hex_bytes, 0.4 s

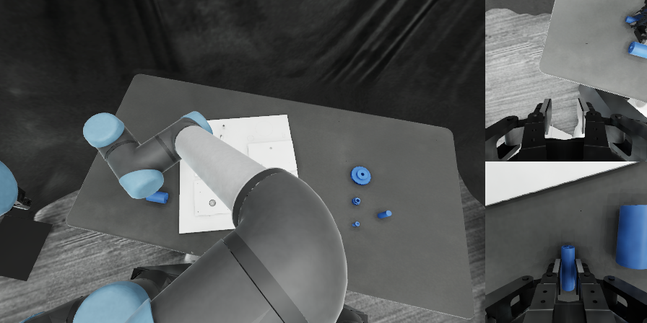R -292 734 253, 0 100 0, -17 0 -98, 13. L -468 491 105, 0 100 0, 100 0 9, 29. Camera 758, 0 93 37, 100 0 0

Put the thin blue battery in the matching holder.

83D80865A802804536FEF800800800800800800A8B
